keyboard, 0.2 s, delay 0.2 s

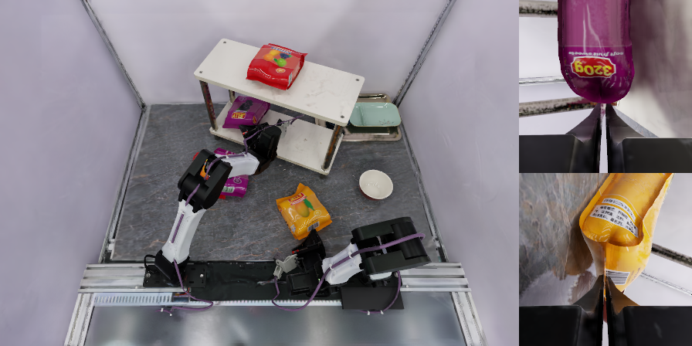R 150 938 300, -20 40 89, -21 -91 36, 3. L -85 851 688, -33 21 92, 20 97 -15, 2. Camera 973, -2 87 50, 100 3 0

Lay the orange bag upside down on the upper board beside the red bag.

R> d6 r21 s2 l1 x3 L> a4 r1 s15 i1 l1 z30
